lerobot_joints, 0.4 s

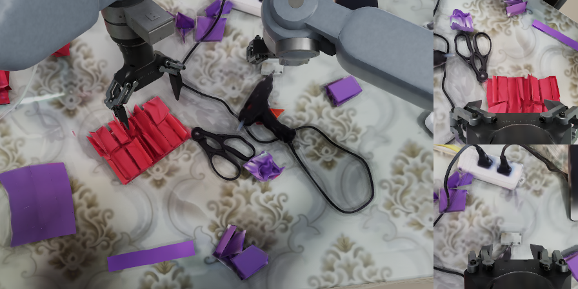R joints 9 55 -50 90 143 -28 78, 558 -138 60, 26 -3 -96, -13 -99 0, 63. L joints -36 -72 92 -63 -33 -20 82, 470 92 75, -39 -4 -92, -52 83 18, 103. Camera 107 19 925, 33 -4 -94, -11 -99 0
{"right_j1.pos": 9.1, "right_j2.pos": 54.6, "right_j3.pos": -49.7, "right_j4.pos": 89.8, "right_j5.pos": 142.8, "right_j6.pos": -28.0, "right_j7.pos": 78.4, "right_grip.pos": 61, "left_j1.pos": -36.5, "left_j2.pos": -72.3, "left_j3.pos": 91.9, "left_j4.pos": -62.9, "left_j5.pos": -32.9, "left_j6.pos": -19.9, "left_j7.pos": 82.5, "left_grip.pos": 100}

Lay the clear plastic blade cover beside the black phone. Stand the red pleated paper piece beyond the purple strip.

{"right_j1.pos": 9.2, "right_j2.pos": 54.6, "right_j3.pos": -49.8, "right_j4.pos": 89.5, "right_j5.pos": 142.7, "right_j6.pos": -27.9, "right_j7.pos": 78.3, "right_grip.pos": 60, "left_j1.pos": -36.5, "left_j2.pos": -72.3, "left_j3.pos": 92.1, "left_j4.pos": -62.8, "left_j5.pos": -33.0, "left_j6.pos": -19.9, "left_j7.pos": 82.4, "left_grip.pos": 100}
